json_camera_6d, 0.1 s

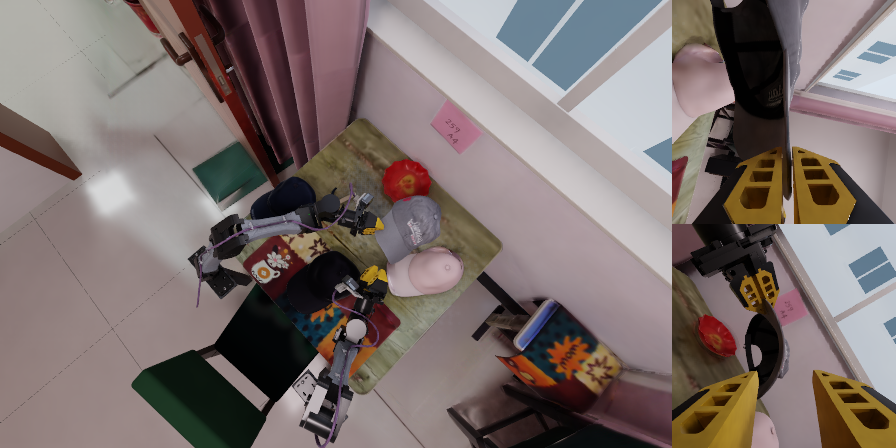R 129 146 1000, 37 -93 1, 33 12 -94, 41. L 139 10 1021, 96 26 -2, 10 -43 -90, 4. Camera 1256, -1 -24 -97
{"right": {"position": [0.129, 0.146, 1.000], "rotation": [-0.867, -0.354, -0.351, 0.329, 0.123, -0.936], "gripper": 0.041}, "left": {"position": [0.139, 0.010, 1.021], "rotation": [0.247, -0.862, 0.443, 0.098, -0.433, -0.896], "gripper": 0.004}}

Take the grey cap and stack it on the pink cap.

{"right": {"position": [0.132, 0.131, 0.992], "rotation": [-0.868, -0.345, -0.358, 0.320, 0.163, -0.933], "gripper": 0.042}, "left": {"position": [0.137, 0.015, 0.999], "rotation": [0.340, -0.862, 0.377, 0.012, -0.397, -0.918], "gripper": 0.000}}
